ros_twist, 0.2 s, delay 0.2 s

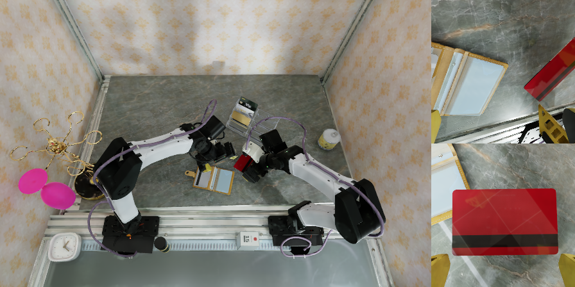R 219 -151 62, 26 38 -89, 82 -58 0, 84. L 219 -31 90, -1 -47 -88, 26 -85 45, 92. Camera -189 15 960, 49 -2 -87, -1 -100 2

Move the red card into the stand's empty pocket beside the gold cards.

right_twist: {linear: {x: 0.000, y: 0.000, z: 0.000}, angular: {x: 0.00, y: 0.00, z: 0.00}}
right_gripper: {position: 0.073}
left_twist: {linear: {x: 0.058, y: -0.030, z: -0.003}, angular: {x: 0.07, y: 0.51, z: 0.49}}
left_gripper: {position: 0.093}
